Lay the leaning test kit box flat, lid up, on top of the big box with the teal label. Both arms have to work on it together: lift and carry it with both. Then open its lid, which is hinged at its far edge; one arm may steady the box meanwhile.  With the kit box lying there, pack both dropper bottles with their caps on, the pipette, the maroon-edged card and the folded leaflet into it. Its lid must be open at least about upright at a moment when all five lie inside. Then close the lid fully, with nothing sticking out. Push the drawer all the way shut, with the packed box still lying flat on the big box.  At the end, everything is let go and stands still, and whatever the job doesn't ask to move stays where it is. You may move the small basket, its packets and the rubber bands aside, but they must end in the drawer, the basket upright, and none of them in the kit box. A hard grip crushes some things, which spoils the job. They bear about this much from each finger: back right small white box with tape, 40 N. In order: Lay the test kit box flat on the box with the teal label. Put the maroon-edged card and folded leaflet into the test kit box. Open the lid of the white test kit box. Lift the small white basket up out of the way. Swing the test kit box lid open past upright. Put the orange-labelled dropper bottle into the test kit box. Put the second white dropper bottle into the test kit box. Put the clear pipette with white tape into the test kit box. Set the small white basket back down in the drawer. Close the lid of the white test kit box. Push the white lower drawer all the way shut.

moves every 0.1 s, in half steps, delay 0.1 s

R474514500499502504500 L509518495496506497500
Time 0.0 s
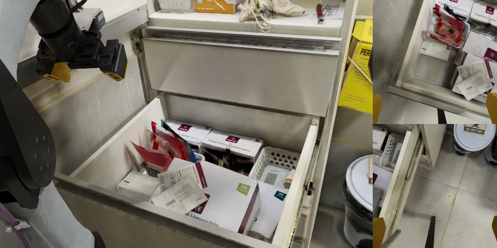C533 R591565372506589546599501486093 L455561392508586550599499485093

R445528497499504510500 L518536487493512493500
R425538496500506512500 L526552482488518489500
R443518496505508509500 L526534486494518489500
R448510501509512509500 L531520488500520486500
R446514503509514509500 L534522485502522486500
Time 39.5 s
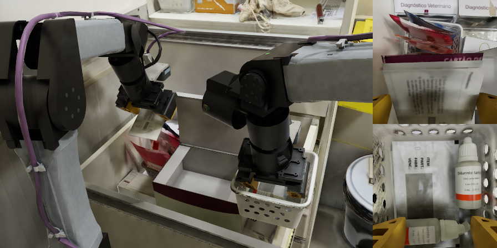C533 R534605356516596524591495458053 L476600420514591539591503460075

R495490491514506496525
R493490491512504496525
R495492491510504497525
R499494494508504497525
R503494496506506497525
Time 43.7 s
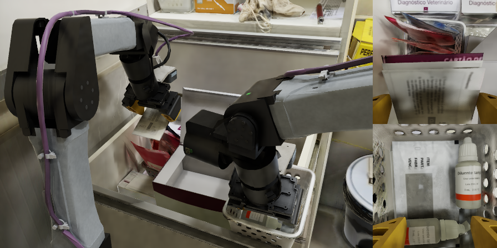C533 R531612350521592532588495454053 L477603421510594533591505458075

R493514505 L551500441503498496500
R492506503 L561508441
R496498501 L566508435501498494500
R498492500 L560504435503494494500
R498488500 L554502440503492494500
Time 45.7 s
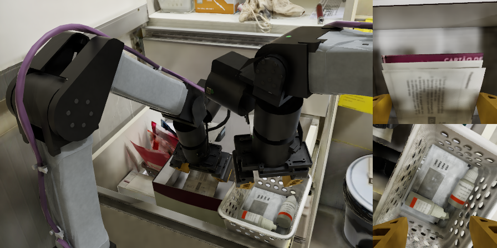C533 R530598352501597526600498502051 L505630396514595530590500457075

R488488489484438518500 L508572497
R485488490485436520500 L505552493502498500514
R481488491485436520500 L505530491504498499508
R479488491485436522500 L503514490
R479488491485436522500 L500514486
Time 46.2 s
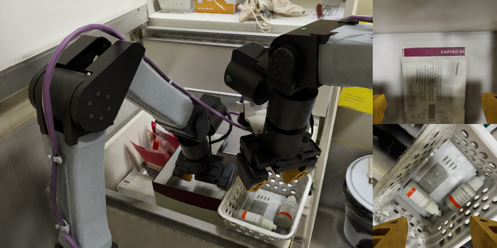C533 R530599352490598515594505535051 L507638399515594532591500458083

R479488493485438520500 L495486476
R477486493485438520500 L492458469496498503500
R479484491487448520500 L490444471
R482484486487450520500 L488418473
R486484484484452518500 L491400477
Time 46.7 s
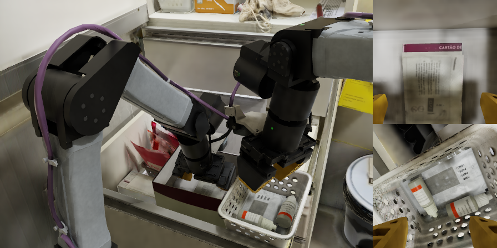C533 R529600354482598505581512558051 L506636396514594531591500458082

R486484484486458518500 L493408481
R486486484484456518500 L475412479494498503500
R485486482484456518500 L454420476491498505500
R486484484484458518500 L448428477491498505500
R488486484484460518500 L429434483490500503500
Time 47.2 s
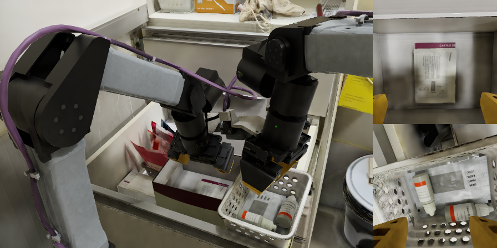C533 R529601354479598495565517574051 L504622396514594531591500459082

R487486482482462519500 L419442485490502503500
R487486482482462519500 L410448488488504504500
R487484482484470518500 L435456483490508501500
R489486481484468518500 L441454482490510501500
R489490481484468518500 L439452482490512499500
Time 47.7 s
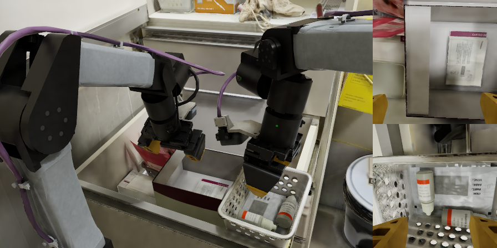C533 R529602354479597486549523584051 L488615398508596528593503463082

R489492481482466519500 L427446486492508499500
R489490479484472518500 L441450484494508499500
R489488479484474518500 L455454478494510497500
R487484482484478518500 L465460479492512497500
R487486482484480516500 L463462481494510497500
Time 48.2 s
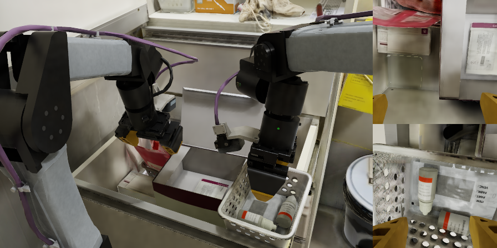C533 R529605353479596479534527590051 L476610399507597524592503462082

R489486481484484516500 L469464480494508497500
R489482481486486516500 L477470479493508495500
R489482481486488516500 L483472478493508495500
R489482481486490514500 L485472480495506495500
R489482481486492514500 L489474479495506495500
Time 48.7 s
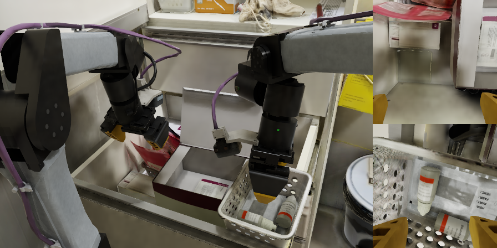C533 R529606353480595475525529592051 L469606400506597523592503461082

R489480481484492514500 L489476481495506495500
R489480481484492514500 L487476482495506495500
R489480481486494514500 L492478483495506495500
R489478481486496514500 L498480482495504495500
R491478481486498514500 L506484481495504495500
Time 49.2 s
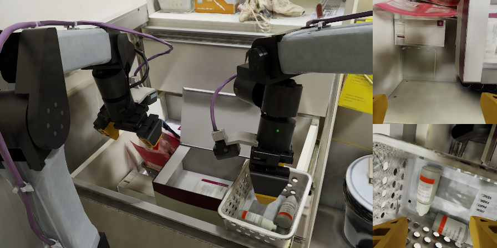C533 R529607353481595474521530593051 L466605400506597522592504460082

R489478481485500512500 L506486481495504495500
R491482481487500512500 L506486481495504495500
R492486483489500508500 L506486481495504495500
R494492487493500505500 L506488483497504494500
R497496494 L502490488
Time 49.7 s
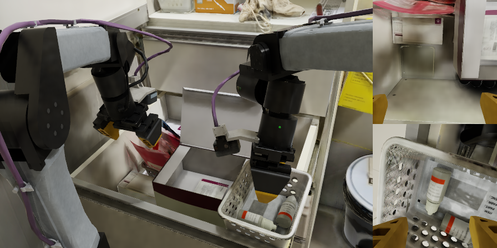C533 R528604351477592469518536592051 L467604398507598520591502459082

L501490494
L499490496
L500494500
hold
hold
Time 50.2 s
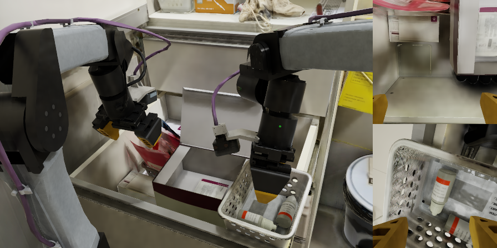C533 R527604351475591467518537591051 L467603397509598519591500458082

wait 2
R494516499502516500495
R488532498504532497495
R481546494506546497494
R474544500512554500494
R467536507517544504494
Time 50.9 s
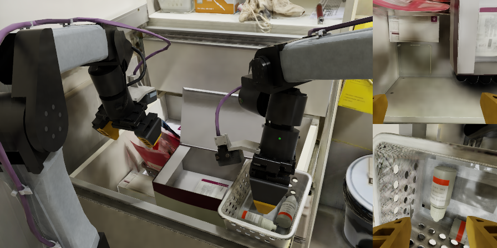C533 R528610348475591467532540586044 L467603397509598519591500458082

R463534511517534506494
R463536513515522508494
R467536510513514508494
R473522512513510508500
R478508513513506508500
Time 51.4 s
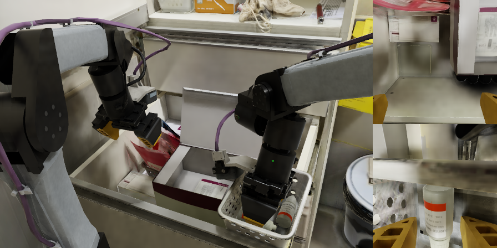C533 R525617347472592473545537581034 L467603397509598519591500458082

R481508509511504507494
R481508507511502507495
R483508506511502507494
R484506504511500507494
R486506504509500507494
